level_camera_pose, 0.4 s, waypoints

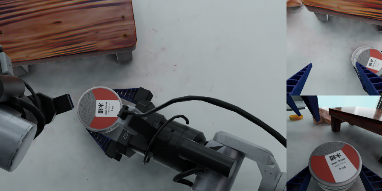R -91 821 165, -85 30 43, 45 0 89, 93. L -209 741 144, -4 96 29, 94 -6 32, 103. Camera 857, 0 97 24, 100 0 0
R477705291415530543545500589093 L448685286496596529594494532103

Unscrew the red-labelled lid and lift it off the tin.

R463708289411529534536500593052 L453690288498599515592496539103
